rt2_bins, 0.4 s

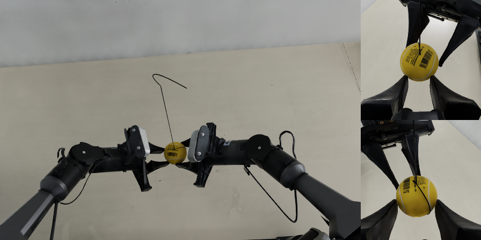R 249 -18 200, 23 76 -61, 96 -29 0, 54. L 246 42 196, 18 -78 -61, -97 -23 1, 34. Camera -11 -3 966, 43 -1 -90, -7 -100 -2

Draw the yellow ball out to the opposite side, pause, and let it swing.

0 128 128 128 128 127 126 143 128 127 128 128 127 129 204
